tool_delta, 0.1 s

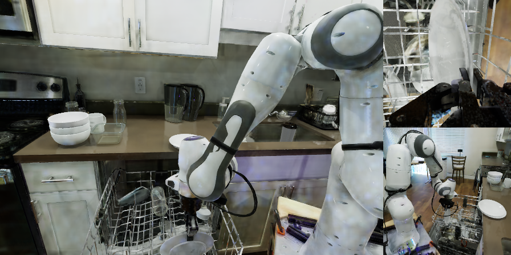R 26 562 469, 2 99 -15, 18 -15 -97, 7. Camera 419, 2 34 94, 100 -6 0

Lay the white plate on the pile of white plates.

R501526426500500500493
